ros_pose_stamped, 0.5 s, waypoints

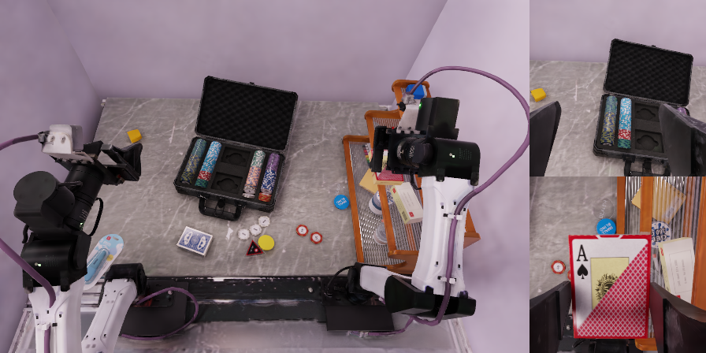R 233 -329 331, 64 -2 -77, -4 -100 0, 65. L 212 274 414, 99 -15 4, -16 -97 18, 86. Camera -187 -1 951, 52 -4 -85, -1 -100 4
right_pose: {position: {x: 0.2333, y: -0.3293, z: 0.3305}, orientation: {x: 0.941, y: -0.018, z: 0.339, w: 0.004}}
right_gripper: {position: 0.0653}
left_pose: {position: {x: 0.2121, y: 0.2744, z: 0.4144}, orientation: {x: 0.694, y: 0.009, z: 0.710, w: 0.118}}
left_gripper: {position: 0.0860}

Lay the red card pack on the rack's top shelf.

right_pose: {position: {x: 0.2264, y: -0.4436, z: 0.3501}, orientation: {x: 0.921, y: -0.186, z: 0.336, w: 0.064}}
right_gripper: {position: 0.0531}
left_pose: {position: {x: 0.2121, y: 0.2744, z: 0.4145}, orientation: {x: 0.694, y: 0.009, z: 0.710, w: 0.118}}
